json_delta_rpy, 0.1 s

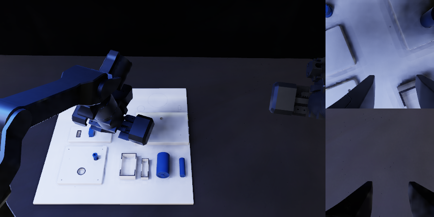R 332 -301 212, 69 -11 -71, -16 -99 0, 27. L 335 123 87, 27 -11 -96, -34 -94 1, 30. Camera -117 2 705, 65 2 -76, 2 -100 0

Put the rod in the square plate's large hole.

{"right": {"grip": 0.33}, "left": {"position": {"x": 10.9, "y": -17.4, "z": -4.8}, "rotation": {"roll": 0.1, "pitch": 0.1, "yaw": -1.9}}}
